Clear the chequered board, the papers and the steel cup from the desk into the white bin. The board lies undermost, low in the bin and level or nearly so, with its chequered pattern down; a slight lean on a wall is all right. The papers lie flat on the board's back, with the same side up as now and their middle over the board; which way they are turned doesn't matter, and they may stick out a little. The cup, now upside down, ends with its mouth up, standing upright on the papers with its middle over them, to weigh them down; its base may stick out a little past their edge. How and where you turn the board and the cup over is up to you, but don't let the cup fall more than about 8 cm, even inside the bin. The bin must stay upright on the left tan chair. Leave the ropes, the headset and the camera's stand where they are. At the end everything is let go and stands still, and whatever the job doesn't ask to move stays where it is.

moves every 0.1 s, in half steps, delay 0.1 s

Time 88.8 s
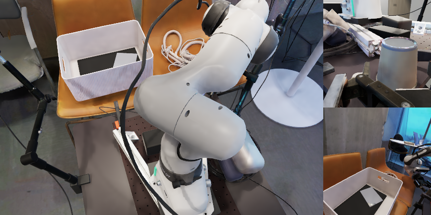C555 R540711414453508412412498547086e557621399

R482488473502502493500
R482490473502502493500
R482490476500502494500
R483490477500502494500
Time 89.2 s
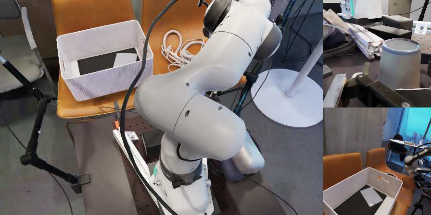C555 R539711412453509412412498547086e557618398

R483490480500502494500
R484490484502502493460
R488490489502502493460
R489490491502502493460
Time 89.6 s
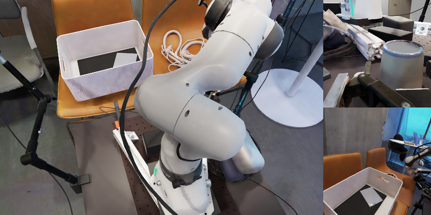C555 R538711410453508412412498547078e558616398

R489490493502502493460
R489490493502502493460
R491490492500502494460
R491492492500500497460
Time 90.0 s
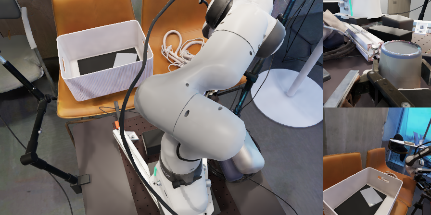C555 R537711410452511413412499548063e558614398

R493494488
R495498491
R498502494
hold
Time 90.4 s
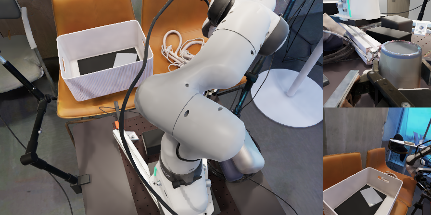C555 R536709409452511413412500548063e559611397

hold
R503504503
R503504503
R503504503
R503504503
R503504503
R503504503
R503502503
R501502502
R501502502
hold
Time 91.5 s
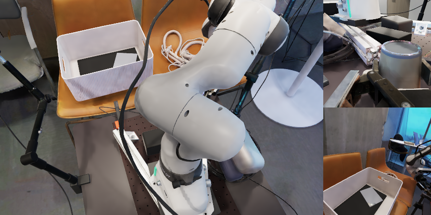C555 R536709409452511413413500548063e559611397

hold
hold
hold
hold
R510480505505494496490
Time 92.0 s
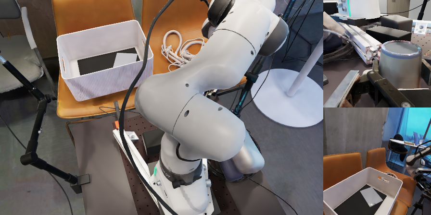C555 R536710409452511413412500548063e559612397

R516462510510490494490
R520454517522484489490
R520450520530478485490
R516456516538476483490
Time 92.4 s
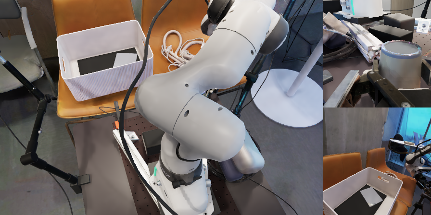C555 R538707413457518412410500544063e558607397

R511464507544474484490
R506474495547478484490
R503482485550482484490
R502488475551486483490
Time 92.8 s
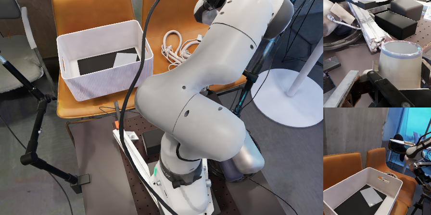C555 R539705417468538413406500535063e555595395

R503490469552490485490
R503488466552492485490
R503488463554492486490
R503488463552492485490
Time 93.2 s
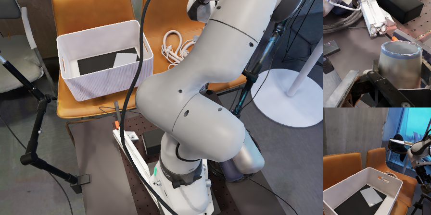C555 R539707419475561425405500531063e552578388

R503488463552492485490
R503488463554492483490
R503488463554492483490
R505488462554492483490
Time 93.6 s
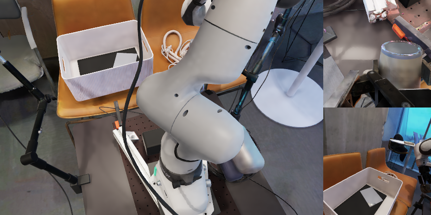C555 R538708420482580443404499528063e548564378

R507488462553492482490
R512492461553494482490
R513496460553494482490
R518500456553496482490
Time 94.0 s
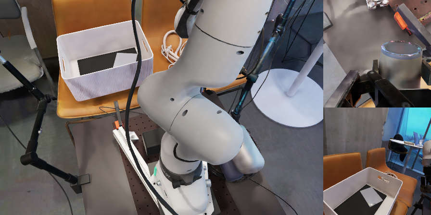C555 R538709420490593466403498525063e543555369

R522506455553498482490
R524508454553502482490
R524510457552504485490
R515508462549506487490
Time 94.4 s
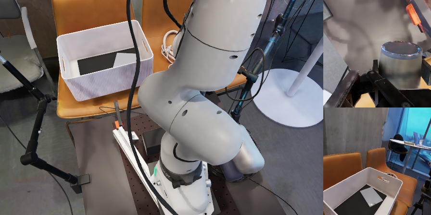C555 R541713417498600492402500521063e539550364

R504504468543506492490e398510559
R498502476539506493490e372522581
R493504485530506495490e382528581
R495508488523504496490e400530574
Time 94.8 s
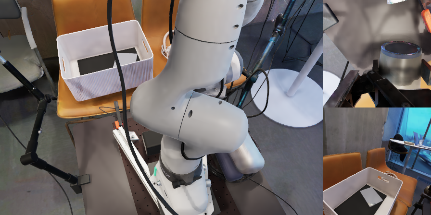C555 R543715414503600508402501522063e533551368

R501512489516504497490e424532564
R507512489510506497490
R507510489506506500490
R506508485503508500490
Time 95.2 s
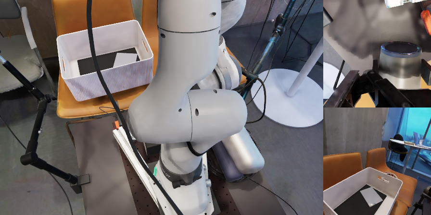C555 R542716414504599516402501521063e523554376

R506508482501508502490
R506508482500508500490
R504508483498508501490
R504508483498508501490
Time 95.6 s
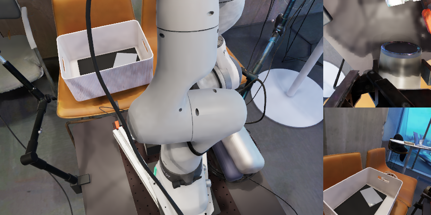C555 R542716414504598517402500521063e522555377

R504508483498508501490
R504508483498506501490
R503508482498506501490
R503508482498506501490
R503508482498506501490
R503508482498506501490
R504508483498506501490
R504498486498506501490
R504490492498506501490
R505488488498506501490
R507488486
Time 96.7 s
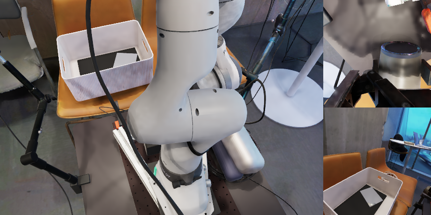C555 R542716414504598517402500522063e522555377

R507492486
R507496486
R504498486
R504500486
R504500486
R504500486
R504500486
R504500486
R504500486
R504500486
R504500486
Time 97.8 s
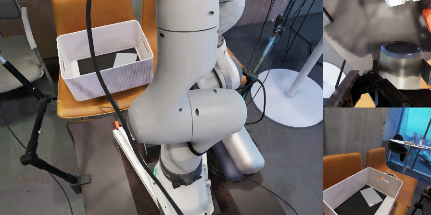C555 R543716414504598517403500523063e522555377

R502500487
R502500487
R502500487
R502500487
R502500487
R502500487
R502500487498502501524
R502500487498502501524
R502500487498502501524
R499498493500502500516
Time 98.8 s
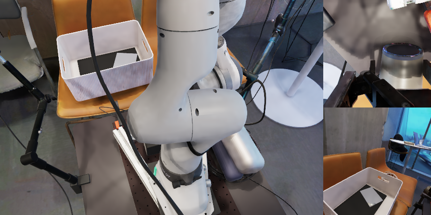C555 R543716413505599516403501524075e522555377

R497494500503500500508
R495492504
R495492507
R495492507
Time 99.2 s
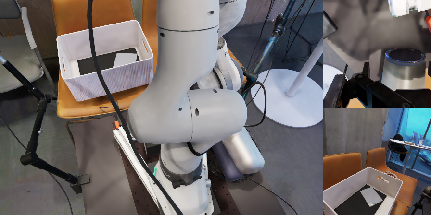C555 R543717412504599516403501524087e523555378

R495492507
R498494504
R498496501
hold
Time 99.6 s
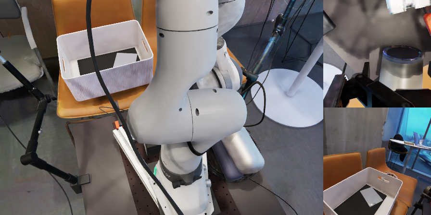C555 R543716413504598517403500524087e522555378

R500498506483498501500
R500500513467498504500
R506496516453498506500e640470408
R519486526444500505500e628476416
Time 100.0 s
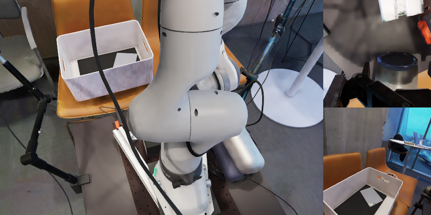C555 R540718411502599510403500524087e526555376

R527478529437498506500e605488438
R522476526431498508500e582504467
R506476526428500514500e567524499
R492480528432500518500
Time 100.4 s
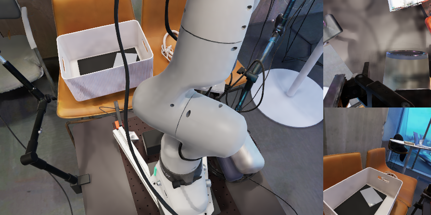C555 R544718411503599485403507524087e538553369

R486492530439502520500
R486510527441504521500
R491522523443504522500
R492526525443506522500
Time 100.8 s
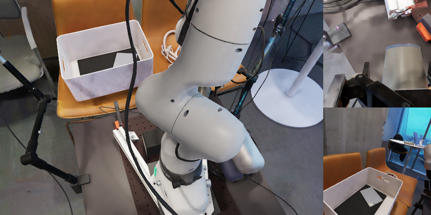C555 R544712412497589454403509522087e542557372

R492526528444506521500
R492524531444506521500
R495522531444504521500
R497520531444504521500
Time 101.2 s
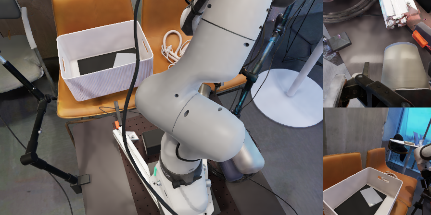C555 R543712412489572432403506522087e548569383

R500522528444504521500
R502522530444506521500
R503522529450506518500
R503524529455504515500
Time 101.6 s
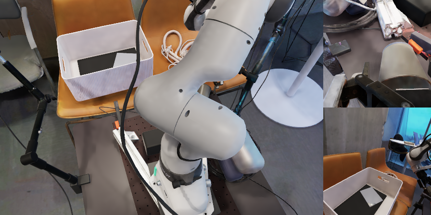C555 R543712413482547414402501521087e551588394

R505524525469504510500
R502522521481504505500
R504516517490504503500
R504508515494504500500
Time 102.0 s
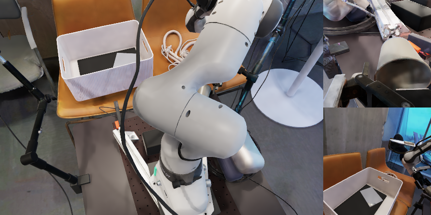C555 R542714414480536409402500522087e551600399

R506504513
R506504510
R504506507
R501508504
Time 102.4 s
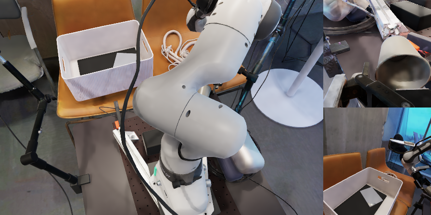C555 R543714416479535409403499522087e551602400

R498508501
R500504500
hold
hold
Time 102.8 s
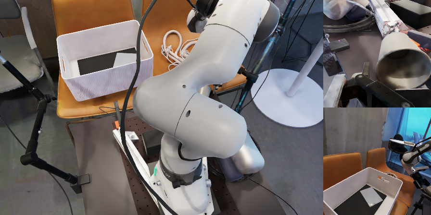C555 R543715416478534409403499523087e551604400

hold
hold
hold
hold
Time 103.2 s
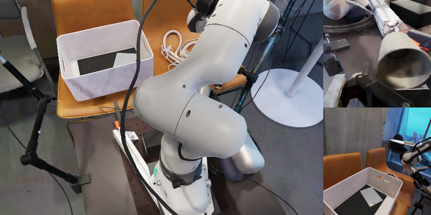C555 R543715416478534409403500523087e551605400

hold
hold
hold
R499496498500498500460
R499496498500498500460
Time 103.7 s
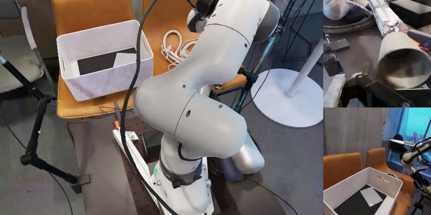C555 R543715416478534409403501523086e551605400

R499496498500498500460
R499498498500500500460
R500498497500500500460
R500498497500500500460
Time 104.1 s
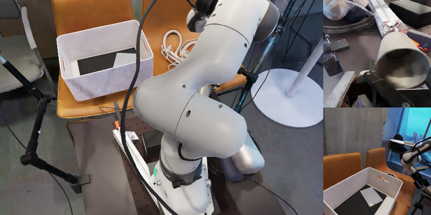C555 R543715416479534408403501523071e551604400

R500498497500500500460
hold
hold
hold
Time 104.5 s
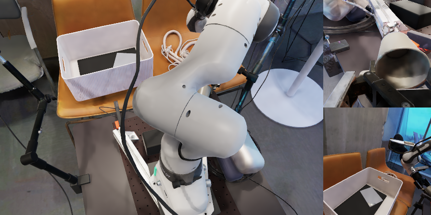C555 R543715416479534408403501523071e551604400

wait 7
R500476500
R498450501
R482410513
R464378525
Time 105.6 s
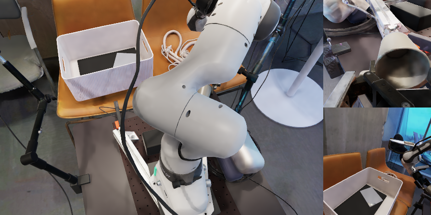C555 R544712416479534408403501523071e551602400

R435370544506500500490
R417376557510500499490
R414402557517498496490
R417426554523498493490
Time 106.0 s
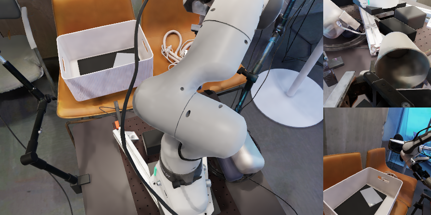C555 R535695423478538410403500524071e548591397

R423444549529498491490
R446468532523498493490
R449474533525500495490
R443476538526500494490
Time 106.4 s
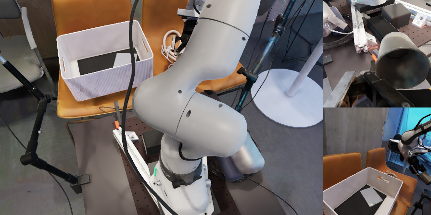C555 R525686431481549415403501522071e543581395

R432476547532502494490e459442477
R447480537525500495490
R441476539526498494490
R438478544528498492490
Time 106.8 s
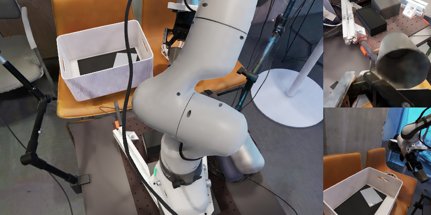C555 R517683437482560422403500523071e539575392

R430478554532500491490
R445482541523500493490
R441482542526500494490
R438486547529500494490
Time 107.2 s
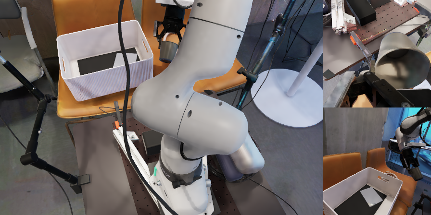C555 R508680443485571431403501523071e534569390

R427488556532500494490
R443488541525500495490
R440488543525498495490
R436492549527500495490
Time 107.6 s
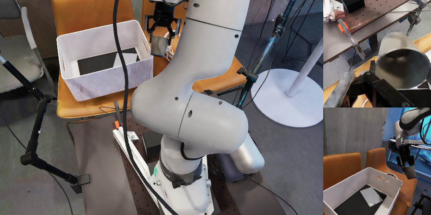C555 R499678450487580441403502523071e530566387

R427494559532500494490
R444494545525498495490
R441496545525498492490
R439502552529498491490
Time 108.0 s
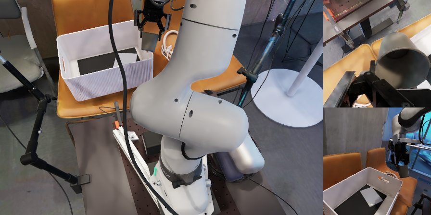C555 R490677457488587452403500524071e526563386

R432506562533496490490
R451504547526496491490
R448510547526496491490
R446514554528496490490
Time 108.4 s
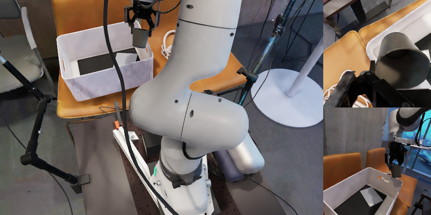C555 R480678464491593466403500525071e521562385

R437520561534496487490
R451516547525496489490
R448528547526496491490
R449538554529496491490
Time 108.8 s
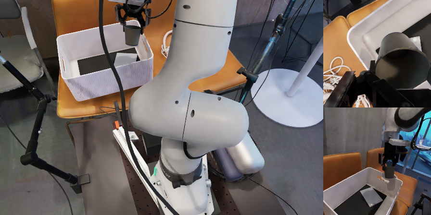C555 R472680470495597477403501525071e518562386

R444550563533496490490
R442568562535496489490
R443582556535496489490
R449586551533496490490
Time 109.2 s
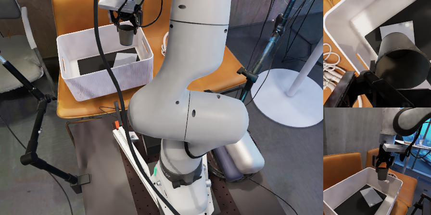C555 R465686477499600493403501525071e514564387

R463568539525496492490
R475560532520496493490e460528521
R483552530520496493490
R489548527520496493490
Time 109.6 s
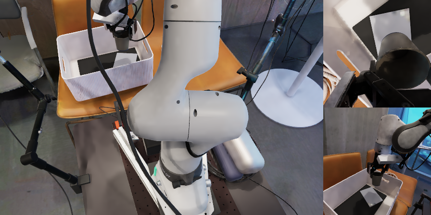C555 R460696480502600505403501526071e509567390

R487544522518496493490
R487540516513496494490
R487536516512494495490
R489532517512494495490
